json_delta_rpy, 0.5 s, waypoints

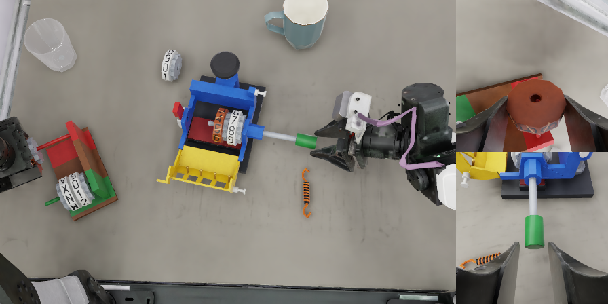R 294 -88 87, 21 92 -33, 97 -22 0, 36. L 273 454 73, 18 32 -93, 86 40 30, 63. Camera 14 6 891, 31 8 -95, 3 -100 -7

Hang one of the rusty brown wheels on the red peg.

{"right": {"position": {"x": 0.0, "y": 0.0, "z": 0.1}}, "left": {"position": {"x": 19.2, "y": -37.3, "z": -5.6}, "rotation": {"roll": -0.5, "pitch": 0.0, "yaw": 0.8}, "grip": 0.56}}
